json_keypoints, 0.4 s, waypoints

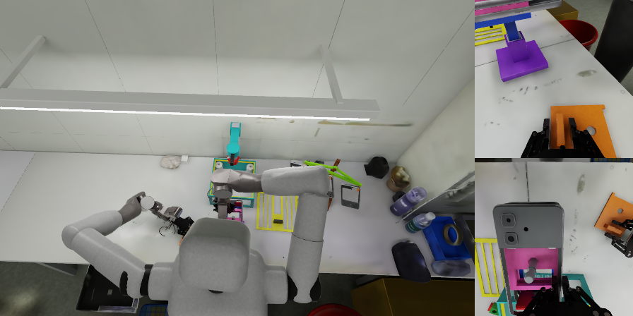R 315 10 169, 0 0 -100, 1 100 0, 6. L 276 156 22, -33 -80 -50, -92 38 0, 28. Camera -126 -46 1235, 57 1 -82, 3 -100 1
{"right": {"points": [315.3, 10.3, 289.3, 314.9, -3.5, 169.3, 315.1, 22.8, 169.2]}, "left": {"points": [316.2, 251.9, 81.7, 254.1, 165.0, 22.0, 298.6, 146.5, 22.0]}}

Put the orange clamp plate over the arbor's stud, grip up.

{"right": {"points": [312.6, 10.3, 286.2, 312.2, -0.4, 166.3, 312.4, 19.6, 166.2]}, "left": {"points": [315.6, 252.2, 80.7, 266.6, 159.9, 21.0, 285.0, 152.2, 21.0]}}
